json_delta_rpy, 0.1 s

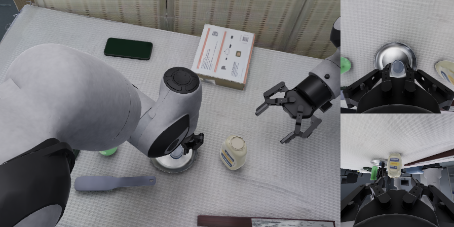R 526 -208 134, -68 60 -43, -65 -76 -2, 85. L 453 12 30, -1 1 -100, 16 -99 -2, 40. Camera 106 -64 867, 47 13 -87, 26 -97 0

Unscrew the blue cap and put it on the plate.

{"left": {"position": {"x": 0.0, "y": 0.4, "z": 0.0}, "grip": 0.01}}
